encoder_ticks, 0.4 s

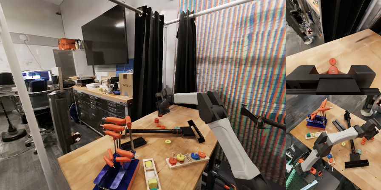R joints -22 131 118 -23 1 0, 568 -236 91, 73 -32 -60, -39 -92 1, 32. Camera 62 454 470, 69 -68 -24, -71 -71 -2
1793,3539,3388,1781,2056,2050,32

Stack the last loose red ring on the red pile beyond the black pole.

1793,3619,3491,1765,2054,2048,21
